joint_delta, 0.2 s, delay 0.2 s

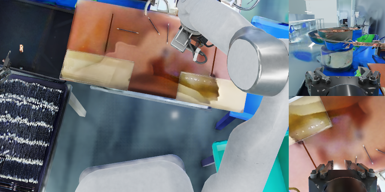R joints -105 -76 37 94 33 17 -36, 519 -273 51, 12 -12 -99, 68 74 0, 28. L joints 76 -45 -49 -121 -50 34 6, 541 326 154, 93 -25 -27, -26 -96 -1, 88. Camera 85 -47 1136, 25 -4 -97, -15 -99 0

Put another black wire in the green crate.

R450504552428504483449501
